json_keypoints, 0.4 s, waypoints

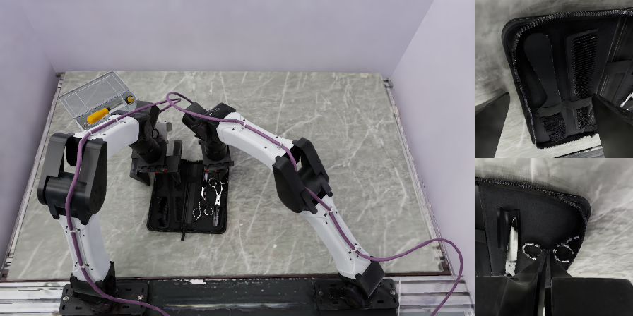R 327 37 26, 10 1 -100, 15 -99 0, 0. L 319 190 24, 6 -24 -97, -6 -97 24, 88. Camera -167 25 960, 51 -4 -86, -2 -100 4
{"right": {"points": [315.3, 34.9, 145.8, 325.3, 46.4, 26.4, 328.2, 26.6, 26.4]}, "left": {"points": [312.3, 219.5, 140.5, 316.4, 138.0, 37.2, 322.5, 242.5, 11.4]}}

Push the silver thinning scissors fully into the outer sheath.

{"right": {"points": [316.2, 35.8, 140.5, 325.2, 46.3, 20.9, 328.1, 26.5, 21.0]}, "left": {"points": [312.6, 214.3, 136.2, 316.2, 129.1, 35.9, 324.2, 232.6, 6.5]}}
